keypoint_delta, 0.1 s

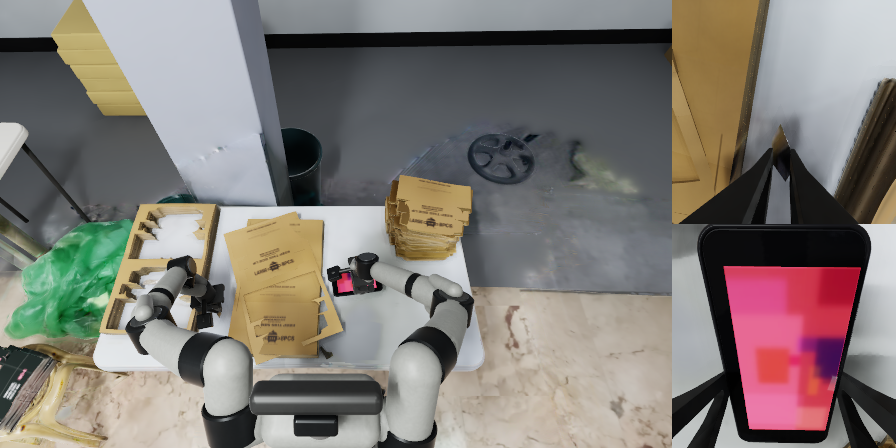R 64 1208 531, -1 100 0, -15 0 99, 80. L -402 1204 434, 13 98 -14, -98 10 -17, 13. Camera 1260, -1 85 53, 100 1 0

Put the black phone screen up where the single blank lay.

R500500500499500510502500489 L501490503511499505489501501
